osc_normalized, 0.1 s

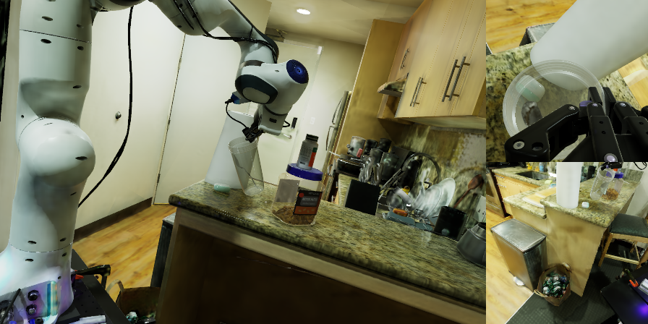R 617 70 219, 42 65 -63, 88 -12 46, 8. Camera -200 -668 344, 72 67 -19, 69 -69 22

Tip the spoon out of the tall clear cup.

[-0.003, 0.001, -0.014, -0.049, -0.076, 0.066, 1.00]
